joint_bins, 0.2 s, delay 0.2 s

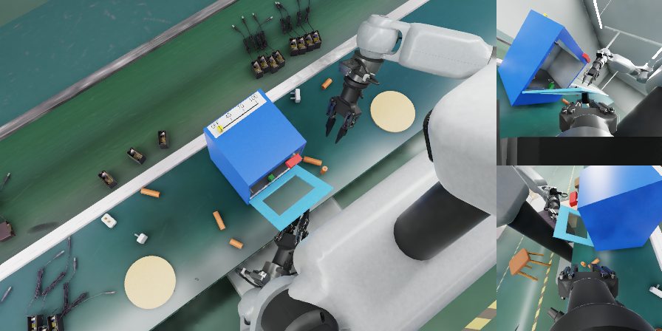R joints -34 21 -17 104 18 -25 -83, 273 -201 157, -34 50 -80, 94 10 -34, 36. L joints 107 -53 -8 -107 -40 -14 37, 151 -5 144, 49 -87 -7, -66 -42 63, 21. Camera 89 247 1242, 22 -18 -96, -58 -81 1

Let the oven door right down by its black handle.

128 128 128 128 128 128 128 103 122 123 131 143 144 110 131 44
